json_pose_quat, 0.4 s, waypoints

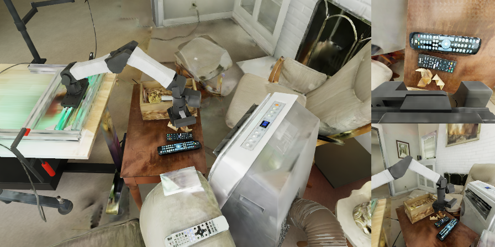R 487 -52 88, 2 1 -100, -95 -32 -2, 47. Camera 543 -869 943, -1 67 -74, 100 2 0
{"arm": {"position": [0.487, -0.052, 0.088], "rotation": [0.011, -0.813, 0.582, -0.005], "gripper": 0.047}}

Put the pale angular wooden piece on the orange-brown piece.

{"arm": {"position": [0.455, -0.040, 0.088], "rotation": [0.018, -0.951, 0.307, -0.022], "gripper": 0.042}}
